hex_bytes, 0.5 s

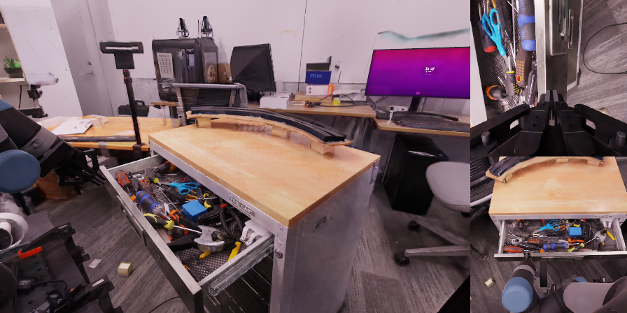R -405 332 593, 43 82 38, -62 58 -53, 1. Camera 296, -1 41 91, 100 1 0

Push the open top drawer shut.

8028848E881F800801FFC
